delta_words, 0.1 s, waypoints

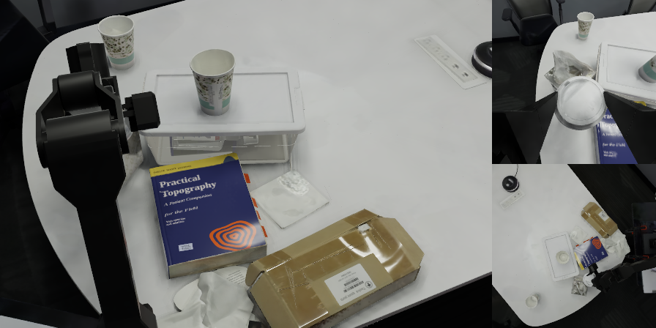R -252 715 770, -17 72 67, 97 0 25, 69. Camera 922, 0 73 68, 100 0 0

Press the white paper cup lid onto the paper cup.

R right 182 up 95 away 37 cw 20
